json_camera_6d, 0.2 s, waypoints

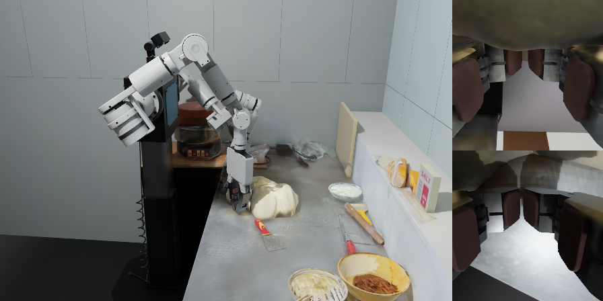R 54 266 1777, -1 94 35, 45 31 -83, 19. L -26 201 1923, -38 91 15, 20 24 -95, 21. Camera 871, 0 -94 -34
{"right": {"position": [0.054, 0.266, 1.777], "rotation": [0.891, -0.150, 0.428, 0.453, 0.314, -0.834], "gripper": 0.019}, "left": {"position": [-0.026, 0.201, 1.923], "rotation": [0.903, 0.329, 0.278, 0.205, 0.240, -0.949], "gripper": 0.021}}

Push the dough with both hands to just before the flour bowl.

{"right": {"position": [0.052, 0.267, 1.775], "rotation": [0.888, -0.146, 0.437, 0.460, 0.309, -0.832], "gripper": 0.023}, "left": {"position": [-0.029, 0.202, 1.922], "rotation": [0.902, 0.332, 0.276, 0.203, 0.240, -0.949], "gripper": 0.020}}
